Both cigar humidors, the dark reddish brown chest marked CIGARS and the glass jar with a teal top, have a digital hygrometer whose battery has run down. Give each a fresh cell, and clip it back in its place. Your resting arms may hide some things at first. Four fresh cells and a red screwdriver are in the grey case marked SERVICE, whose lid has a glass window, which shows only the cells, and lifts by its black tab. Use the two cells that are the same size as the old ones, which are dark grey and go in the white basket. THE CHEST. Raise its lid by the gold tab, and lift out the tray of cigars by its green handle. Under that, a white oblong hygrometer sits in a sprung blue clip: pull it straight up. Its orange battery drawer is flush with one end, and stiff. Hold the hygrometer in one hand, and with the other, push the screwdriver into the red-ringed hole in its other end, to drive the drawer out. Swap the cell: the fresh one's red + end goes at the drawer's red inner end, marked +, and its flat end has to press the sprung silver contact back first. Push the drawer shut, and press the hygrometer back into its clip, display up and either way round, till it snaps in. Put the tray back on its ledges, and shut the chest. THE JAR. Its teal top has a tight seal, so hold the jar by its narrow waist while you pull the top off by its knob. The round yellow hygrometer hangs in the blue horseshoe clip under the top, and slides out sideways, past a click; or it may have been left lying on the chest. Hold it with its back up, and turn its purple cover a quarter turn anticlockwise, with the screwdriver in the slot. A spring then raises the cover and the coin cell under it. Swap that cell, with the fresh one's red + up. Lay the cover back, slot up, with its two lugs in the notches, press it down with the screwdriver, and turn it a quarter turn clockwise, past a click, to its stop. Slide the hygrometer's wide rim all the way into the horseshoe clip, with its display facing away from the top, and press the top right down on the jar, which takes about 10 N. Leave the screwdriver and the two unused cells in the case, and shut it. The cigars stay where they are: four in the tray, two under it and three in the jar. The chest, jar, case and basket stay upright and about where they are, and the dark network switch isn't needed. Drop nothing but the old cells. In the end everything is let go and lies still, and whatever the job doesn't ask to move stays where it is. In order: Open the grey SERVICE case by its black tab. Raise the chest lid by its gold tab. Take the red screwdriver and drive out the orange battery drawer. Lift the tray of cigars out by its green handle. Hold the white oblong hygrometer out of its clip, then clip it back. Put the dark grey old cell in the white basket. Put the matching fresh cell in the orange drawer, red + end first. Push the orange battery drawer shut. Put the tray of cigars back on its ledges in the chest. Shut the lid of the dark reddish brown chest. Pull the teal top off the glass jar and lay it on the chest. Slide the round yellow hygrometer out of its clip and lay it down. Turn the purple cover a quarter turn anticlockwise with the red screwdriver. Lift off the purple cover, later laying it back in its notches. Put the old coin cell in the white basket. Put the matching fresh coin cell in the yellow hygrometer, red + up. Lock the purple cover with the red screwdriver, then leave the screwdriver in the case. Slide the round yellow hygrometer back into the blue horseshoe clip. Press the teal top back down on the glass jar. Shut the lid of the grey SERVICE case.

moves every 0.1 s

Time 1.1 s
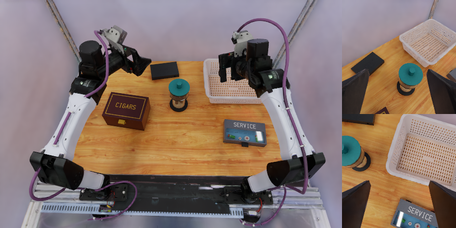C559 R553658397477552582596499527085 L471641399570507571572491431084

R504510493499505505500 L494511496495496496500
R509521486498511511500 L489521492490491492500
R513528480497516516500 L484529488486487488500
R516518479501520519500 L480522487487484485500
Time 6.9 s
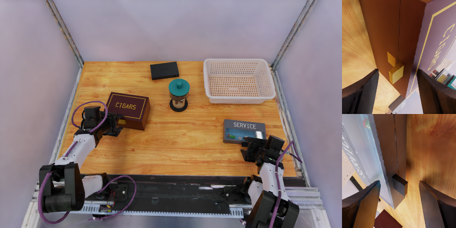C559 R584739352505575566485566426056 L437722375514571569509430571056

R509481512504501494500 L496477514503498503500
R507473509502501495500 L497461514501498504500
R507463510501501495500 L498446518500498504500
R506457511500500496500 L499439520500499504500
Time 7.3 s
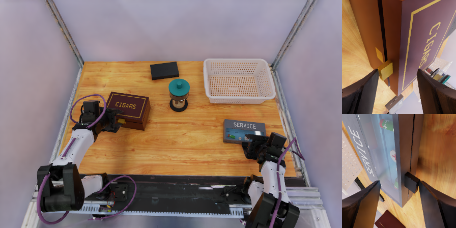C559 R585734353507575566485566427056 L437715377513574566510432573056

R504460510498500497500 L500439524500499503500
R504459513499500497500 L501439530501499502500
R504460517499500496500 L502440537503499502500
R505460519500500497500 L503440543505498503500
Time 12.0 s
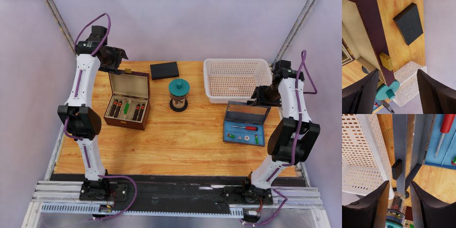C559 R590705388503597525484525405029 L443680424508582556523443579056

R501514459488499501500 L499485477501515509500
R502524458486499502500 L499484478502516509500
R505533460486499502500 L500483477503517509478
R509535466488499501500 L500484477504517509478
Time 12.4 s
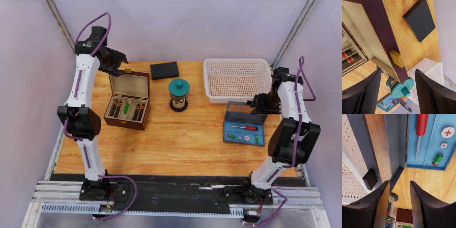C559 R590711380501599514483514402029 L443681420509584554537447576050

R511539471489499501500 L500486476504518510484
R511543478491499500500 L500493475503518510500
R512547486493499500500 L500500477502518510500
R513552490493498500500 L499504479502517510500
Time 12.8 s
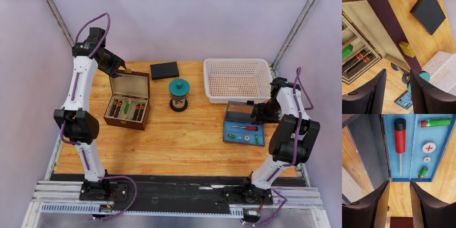C559 R592723373500600502483502402029 L442681414510584553555451568034

R511540493495498500500 L500500485502513507500
R509524495 L501503484503516509500
R506510496 L501505482504519511500
R504504495 L501513477504523513500
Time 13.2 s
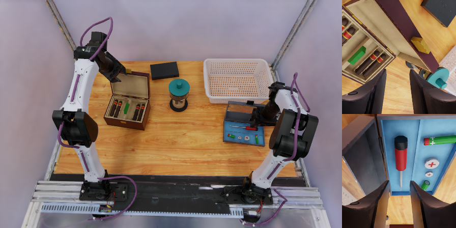C559 R594730373500600500484500401029 L442685411510585551566456561034

R503504493 L500515477505525514500
R502503492 L499517480506526515500
R501501494 L498520483506526515500
R501499497 L498523485507526515500
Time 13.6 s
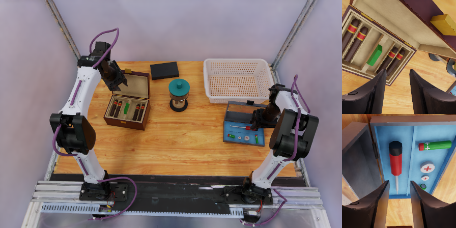C559 R594732371500600499484499401029 L442693403511587548583465543034

R500497500 L498524486507526516500
R500497501 L497525487507526516500
R500497501 L497523490507526516500
R500497501 L496514494507519512500
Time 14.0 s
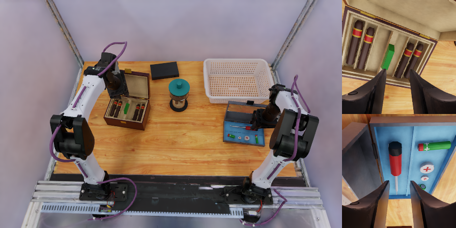C559 R595732371500600499485499401029 L442705397512588546596478517034

R500497501 L496512496507517511500
R500498501 L496510497507515510500
L497511495506515510500
L497507495505511508500
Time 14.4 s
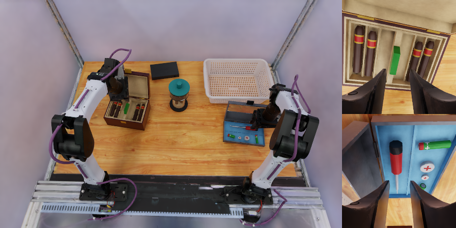C559 R595732371500600500485500401029 L442710396512588546599486501034

L497506497504510508500
L497504497504508507500
L497504496504508506500
L497506495503507506500
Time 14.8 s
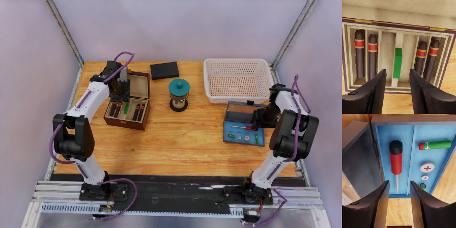C559 R595732371500600500485500401029 L442713395511588546599491492034

L497506494503507506500
L497504495504507505500
L498503495503506505500
L498500496503504503500
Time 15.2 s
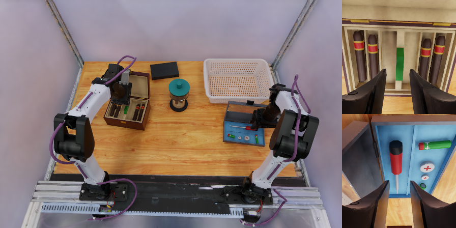C559 R595732371500600500485500401029 L441716394511588546599495485034

L498497497503502502500
L498496497503501502500
L498497496
L498497495
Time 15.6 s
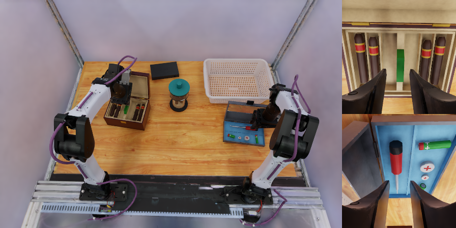C559 R595732371500600500485500401029 L441716395511588546599497484034

L498497495
L498497496
L499496499
hold
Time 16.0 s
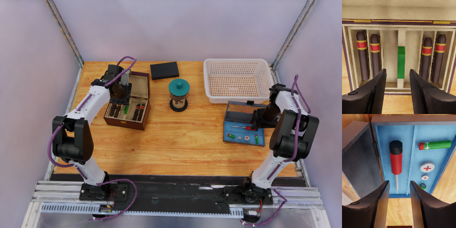C559 R595732371500600500485500401029 L441715394510587548599498484034

hold
L500502499
L500502499
hold
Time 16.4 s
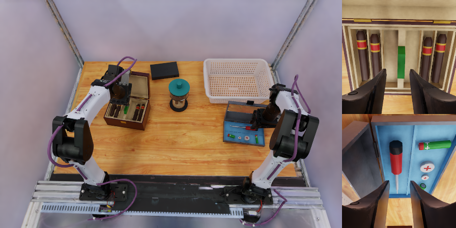C559 R595732371500600500485500401029 L441715394510587548599498484034

hold
hold
R500508500 L501508499
R500514499 L503515498
R500517499500501500500 L503516498500501499500
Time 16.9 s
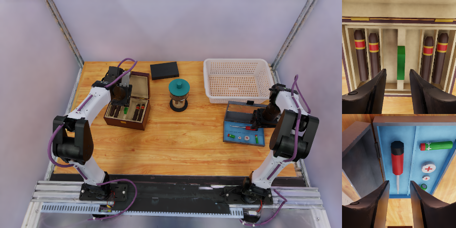C559 R595732372500600501485501401029 L441718393510588547599498484034

R499521497 L503515500
R499521497 L502511504
R499520498 L502510504
R499520498 L502510503
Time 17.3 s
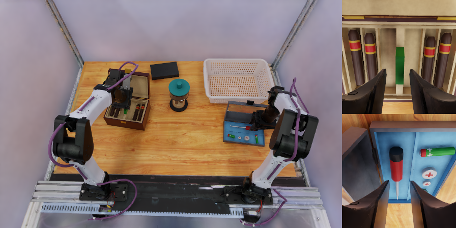C559 R595735371500600501485501401029 L441721393510587548599498483034

R500519499 L502511503
R500519499 L502512504
R500520499 L503513505
R499517498 L502512504
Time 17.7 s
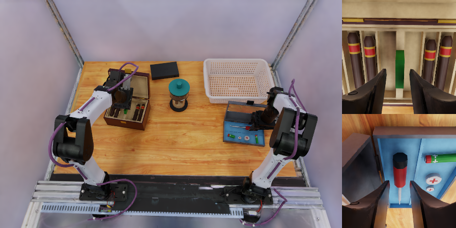C559 R595738373501600502485502401029 L441722394510586550599498483034

R499514497498501501500 L502512502
R499512496498501501500 L502512500497501500500
R498511495497501501500 L502511499497501500500
R498510494497501501500 L502511499497501500500
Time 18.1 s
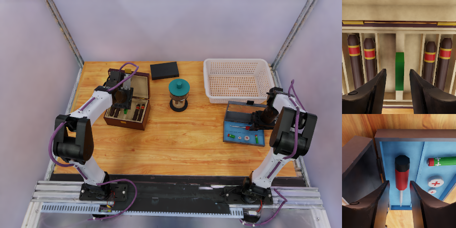C559 R595739373501600502485502401029 L442723394510586550599498483034

R498510494497501501500 L501511499497501500500
R498509495497501501500 L501510499497500500500
R499506497 L501506499
R500502499
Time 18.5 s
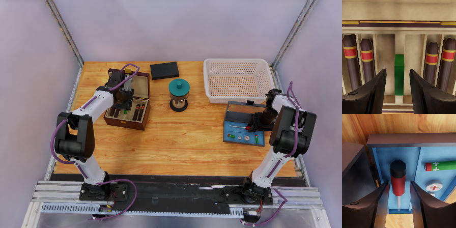C559 R595741372500600500484500401029 L442725394510587548599498483034

hold
hold
hold
R500499500500500500471 L500499500500500500466
R500499500500500500471 L500499500500500500466
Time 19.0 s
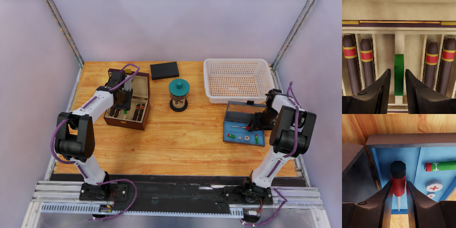C559 R595741372500600499484499401018 L442725394510587548598498483017

R500499500500500500482 L500499500500500500479
R500499500500500500484 L500499500500500500489
R500499500500500500484 L500499500500500500489
R500499500500500500484 L500499500500500500489
R500489500 L500485500
R500479500 L500471500
R500470500 L500458501
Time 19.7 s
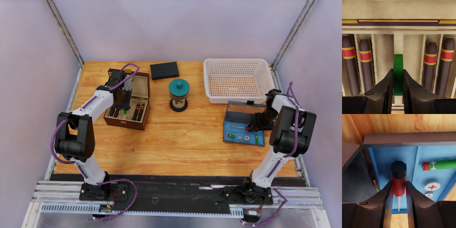C559 R595741371499600498484498401017 L442724393510588547598498483012

R501461502 L500447502
R500461503506496498490 L497456487
R498464502510492497490 L494468471
R496470500513489497490 L491479456
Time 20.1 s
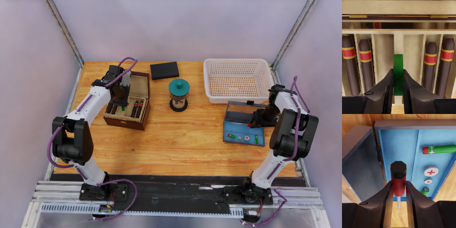C559 R595732372501600503485503401017 L441715390510588546598498483012

R494475499513486497490 L489485449
R492480499513484497490 L487489451
R492481503515483497490 L487490455
R491480505516483496490 L485493457
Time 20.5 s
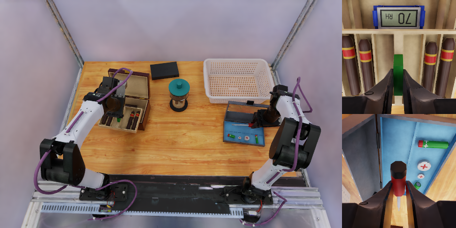C559 R594728370503599511496511401017 L438713374510588546598498482012

R490478507517482496490 L482495458
R489478508518482496490 L479498458
R486477509519481497490 L480507461
R484477508519480497490 L482515463
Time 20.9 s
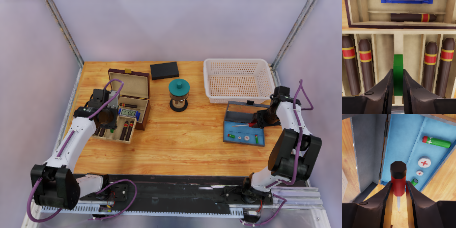C559 R593723369505597524508523403017 L432714361509588547599499484012

R485478509518481497490 L486519470
R484477510518480496490 L491526479
R483477510519480496490 L495531489503502498490
R483478509518481496490 L497530497504502498490
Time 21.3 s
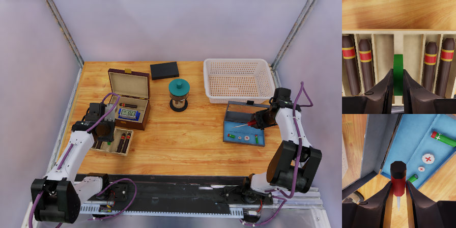C559 R590719369504593536522534409017 L429724351509590543599498484012

R481475509520479496490 L499530504505502498490
R479471510522477495490 L501528511507502498490
R476469509524475495490 L502525515508501498490
R474467509525474494490 L502524514507501498490
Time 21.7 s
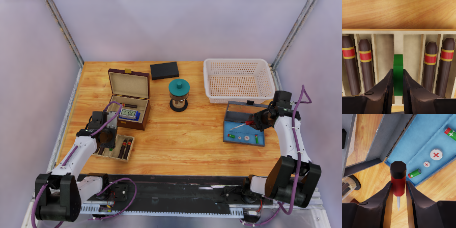C559 R585713368501587550538546420017 L429735349509590542599498483012

R473466509526474494490 L501512515507501499490
R472465509526474494490 L501503515508501499490
R471465509526473494490 L500501509505500499490
R471464508526473494490 L500500506503500499490
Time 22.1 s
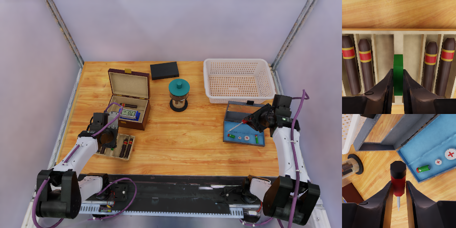C559 R580707368494577563552556436017 L429737351510588545598498483012

R470464508526473493490 L499500506503500500490
R469464507527473493490 L499500506503500500490
R468463506527473493490 L499500506503500500490
R467461506528473494490 L499501505503500500490
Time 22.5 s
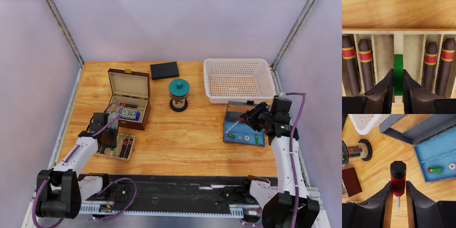C559 R572699368483564575567563461017 L429737351510588545598498482012

R467460506528473493490 L500500505503500499490
R466460505528473493490 L499500506503500500490
R465460504528472493490 L499500505503500500490
R465459502528473493490 L499500505503500500490
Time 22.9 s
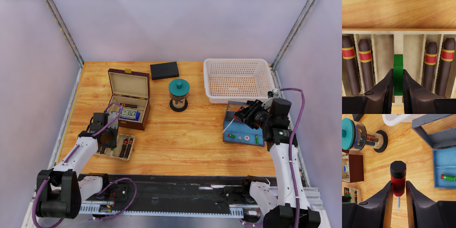C559 R565692367470551581575565487017 L429737351510588546598498482012

R465459501529473493490 L499500505503500500490
R465458500529473493490 L499500505503500500490
R465458499529473493490 L499500505503500500490
R465457499530473493490 L499500505503500500490
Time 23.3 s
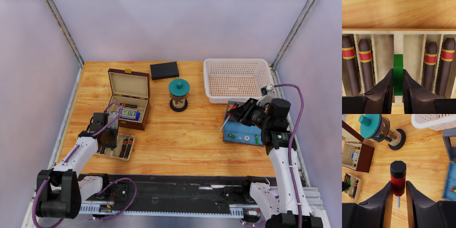C559 R558685367457539581578562511017 L429737351510588546598498482012

R464457498530473493490 L499500505503500500490
R464455497531473493490 L499500505503500500490
R465455495531473493490 L499501505503500500490
R466454495531473493490 L499500505503500500490
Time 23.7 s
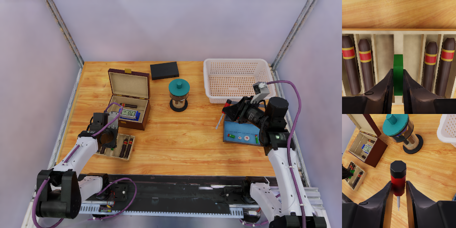C559 R549678366442527577575554537017 L429737351510588546598498482012

R466452494532473493490 L499500505503500500490
R466451494532473494490 L499500505503500500490
R466448494533473494490 L499500505503500500490
R467446494534473494490 L499500505503500500490
